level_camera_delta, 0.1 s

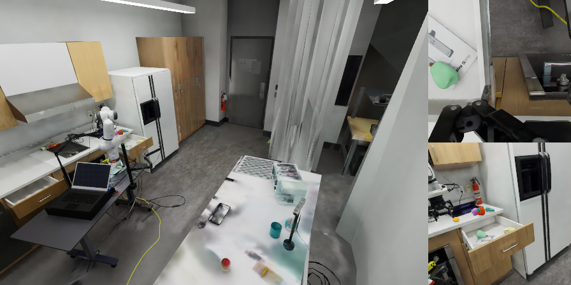R -1403 1240 2411, 4 100 5, -47 7 -88, 87. Camera 1543, 0 48 88, 100 0 0

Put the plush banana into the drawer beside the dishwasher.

R519506552506496498501
